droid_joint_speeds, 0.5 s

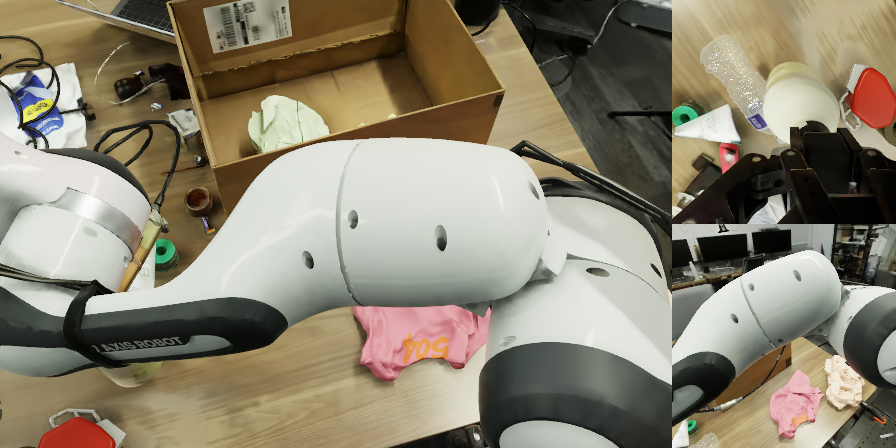R joints 36 41 26 -74 -19 112 6, 440 593 275, 1 0 -100, -82 57 -1, 28. Camera 92 371 997, 48 -12 -87, -25 -97 0

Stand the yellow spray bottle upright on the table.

[0.01, -0.01, -0.02, 0.00, 0.02, 0.00, -0.01, 1.00]
